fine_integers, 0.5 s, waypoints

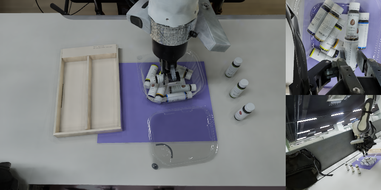R 549 -21 81, 2 4 -100, 99 15 2, 22. Camera 836 -81 553, -44 0 -90, 1 100 -1
54903,-2087,8079,-20442,-23730,-635,2157

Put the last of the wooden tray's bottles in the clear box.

53688,-2830,5997,-20581,-23726,-18,0
